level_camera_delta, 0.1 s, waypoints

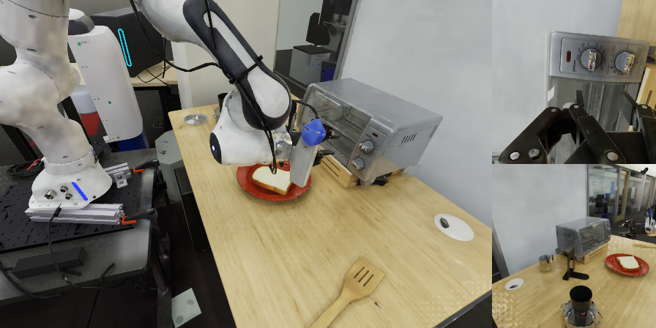R 241 357 538, 90 21 37, -16 97 -17, 45. Camera 550, 0 62 78, 100 0 0

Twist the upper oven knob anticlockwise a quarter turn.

R526506480511505503499
